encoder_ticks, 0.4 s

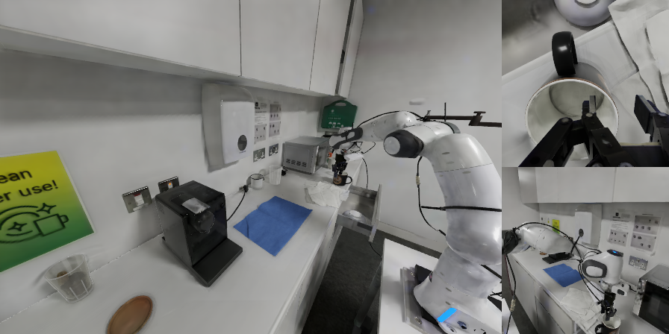R joints -29 33 -21 -84 12 113 -28, 486 -499 80, -3 2 -100, 41 91 1, 44. Camera 292 705 544, 61 -71 -36, -76 -65 0
1714,2423,1809,1096,2184,3329,1735,44

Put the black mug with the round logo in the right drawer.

1710,2434,1812,1101,2191,3351,1731,0
